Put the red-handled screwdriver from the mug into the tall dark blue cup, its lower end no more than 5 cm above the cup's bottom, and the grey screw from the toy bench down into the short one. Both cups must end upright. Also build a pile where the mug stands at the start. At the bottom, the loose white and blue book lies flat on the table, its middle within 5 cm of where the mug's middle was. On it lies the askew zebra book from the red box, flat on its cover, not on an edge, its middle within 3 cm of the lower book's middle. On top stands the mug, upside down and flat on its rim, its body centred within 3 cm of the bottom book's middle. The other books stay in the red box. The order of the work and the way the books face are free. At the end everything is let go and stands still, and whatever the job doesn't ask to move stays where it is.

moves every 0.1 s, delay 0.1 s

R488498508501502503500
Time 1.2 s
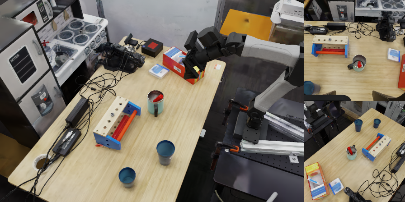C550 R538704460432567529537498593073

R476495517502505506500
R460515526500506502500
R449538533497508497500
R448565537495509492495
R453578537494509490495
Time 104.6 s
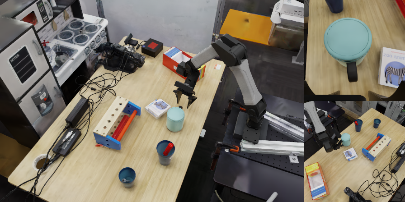C550 R542781475463577448416497555057

R502493501
R502493500
R502493500
R502493500
R502493500
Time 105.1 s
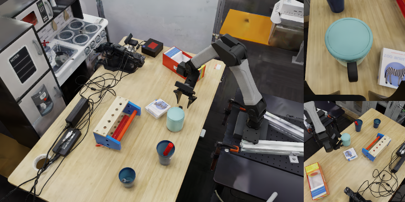C550 R542781475464577448416497554057

R501493501
R500493502
R499495501
hold
hold
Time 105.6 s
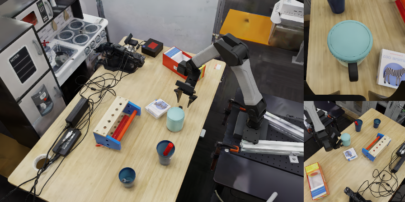C550 R542779475463577449416495554057

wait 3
R498502497500499499500
R496504494499498499500
R493507488499496498500
R489511481498493498500
R488514479498492498500
R488516480497493497500
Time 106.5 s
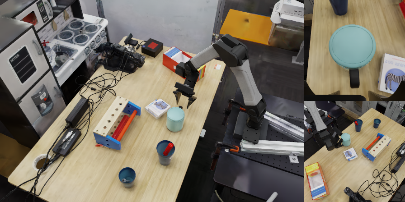C550 R539779471466578447413495548057

R492516487497496497500
R494515492498497498500
R496511496
R497511498
R497511499
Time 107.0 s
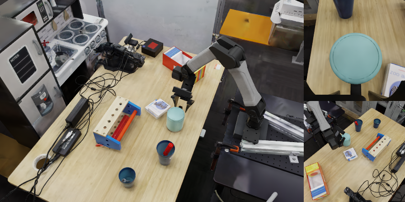C550 R538781467470578445411497545057

R497510499
R497510499
R497511499
R497509499
R498505500
R497501501
R497499502
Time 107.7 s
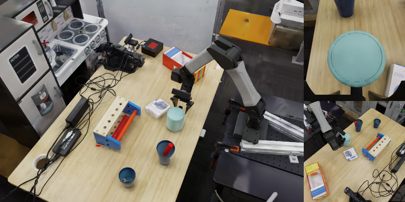C550 R538784467471577443410499544057

R498500501
hold
hold
hold
R500500499499500500460
R501500499499500500460
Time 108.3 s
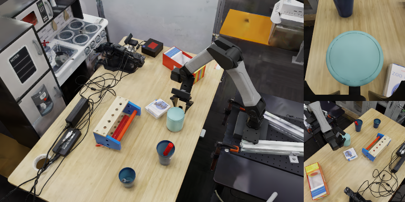C550 R537784467471577444410499544044

R500500499500500500460
R500500500500500500477
R500500500500500500485
R500499500500501500485
R500499500500501500485
R497493502501501501490
R494486504502502502490
R497479503501503501490
R499472502501503500490
R494458510502509500490
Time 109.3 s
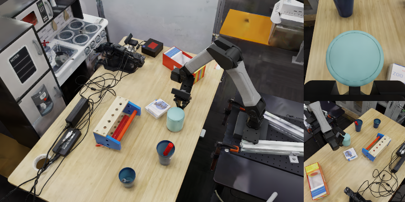C550 R538784467471577444410500545015

R491443517503514501490
R475428532506524506490
R461420544508532511490
R460439551504539510490
R462462553499543508490
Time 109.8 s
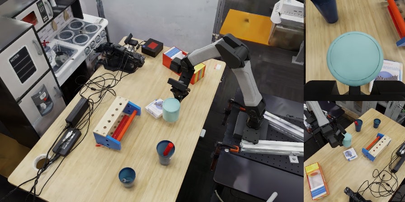C550 R531767475458580457424495564015

R469484547496538505490
R475496539494533504490
R480502527495523503490
R486503518496515503490
R490497509498508502490
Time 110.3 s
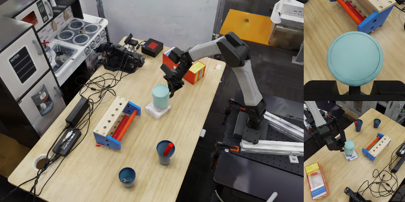C550 R525769486446579470451500587015

R491491504499503503490
R490488505501502504490
R490487505501501505490
R491488506501502504490
R492488506501502504490
R492488506501502504490
R492488506501502505490
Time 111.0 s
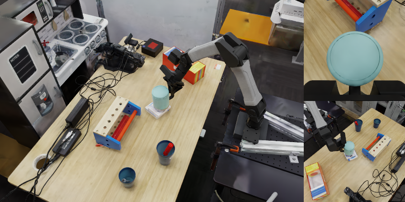C550 R525769486447579470453502588015

R491488506501501505490
R491489505501500505490
R491489504501500504490
R493491502501500504490
R496494499
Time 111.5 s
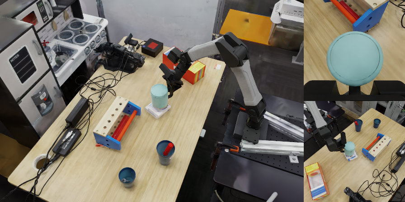C550 R523768488445578471454500589015

R499495499
R500496498
R501497498
R501497498
R502497498
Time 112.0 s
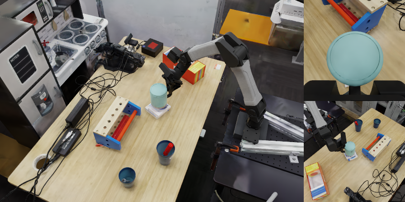C550 R522767488444577471454499589015

R502498498
R502500498
R502502499
R502503499
R502502499
